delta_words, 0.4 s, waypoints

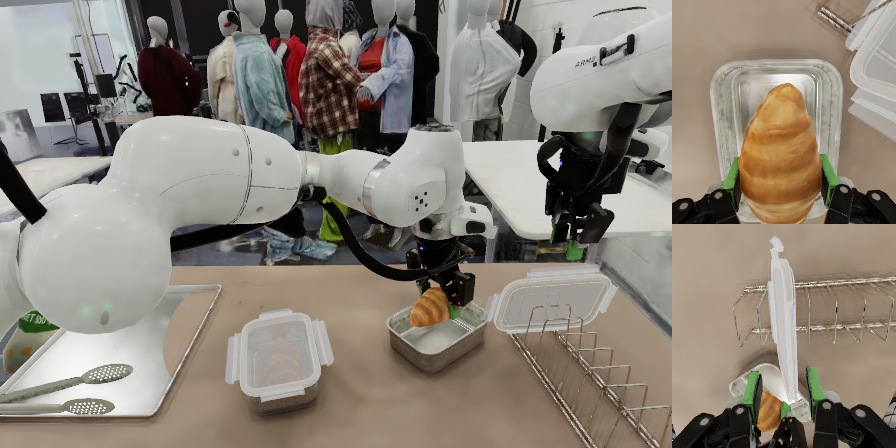R 365 327 596, 0 100 6, 4 6 -100, 37. L 171 465 633, 8 100 5, 56 0 -83, 62. Camera 554, -2 41 91, 100 5 0

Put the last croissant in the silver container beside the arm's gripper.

R down 39 near 11 tipaway 9 tipleft 1 close 1 L down 55 away 1 tipaway 0 close 40
